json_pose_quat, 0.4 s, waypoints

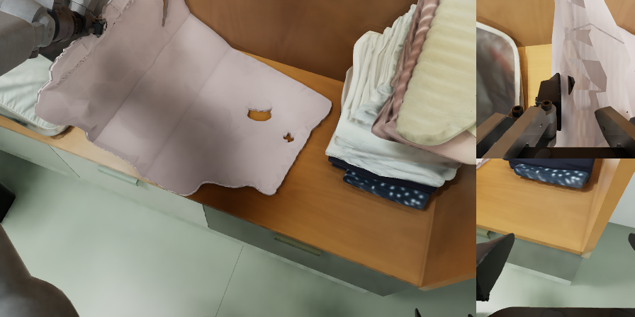R 307 -336 195, 80 20 -56, 27 -96 3, 98. L 679 585 267, 75 1 -67, -6 -100 -7, 9. Camera 117 15 989, 40 16 -90, 37 -93 0
{"right": {"position": [0.307, -0.336, 0.195], "rotation": [0.049, -0.875, -0.127, -0.464], "gripper": 0.098}, "left": {"position": [0.679, 0.585, 0.267], "rotation": [0.021, -0.912, 0.041, -0.408], "gripper": 0.009}}

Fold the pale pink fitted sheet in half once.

{"left": {"position": [0.671, 0.506, 0.316], "rotation": [0.003, -0.912, 0.036, -0.409], "gripper": 0.000}}
